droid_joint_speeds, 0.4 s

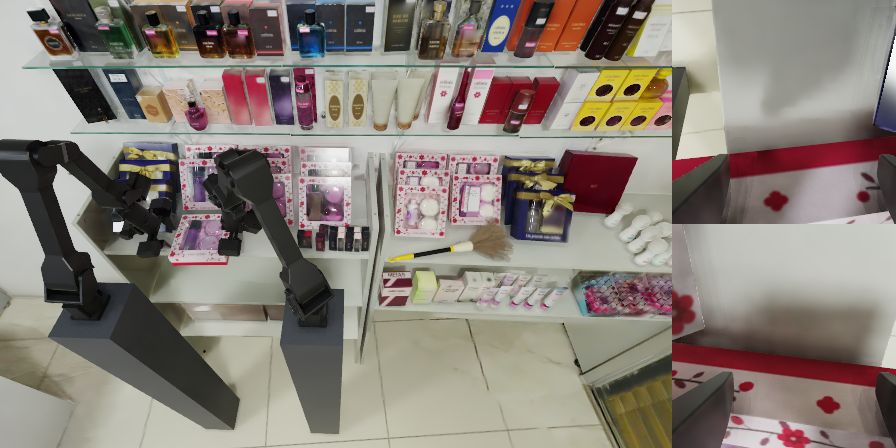R joints 41 127 63 -9 -4 128, 300 18 45, 17 23 -96, -98 -5 -19, 59. L joints -2 115 38 0 12 -94, 292 214 41, 20 -21 -96, 98 4 19, 60. Camera -341 -323 906, 63 2 -78, 3 -100 0

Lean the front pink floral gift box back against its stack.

[0.05, 0.03, 0.09, -0.06, 0.02, 0.05, 0.30, -0.10, -0.02, 0.01, -0.01, -0.02, -0.10, 0.29]
